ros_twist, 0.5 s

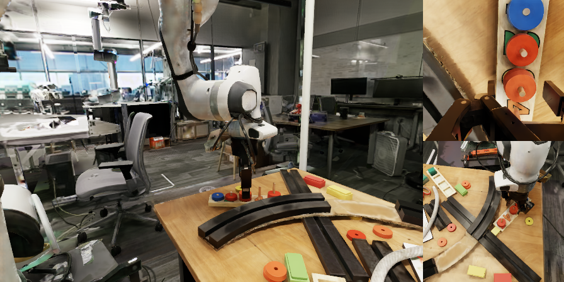R 549 140 40, 0 0 -100, 71 71 0, 55. Camera 83 -277 338, 62 75 -23, 77 -64 -3

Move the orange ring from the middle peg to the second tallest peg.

twist: {linear: {x: -0.001, y: 0.001, z: 0.002}, angular: {x: 0.00, y: 0.00, z: 0.00}}
gripper: {position: 0.025}
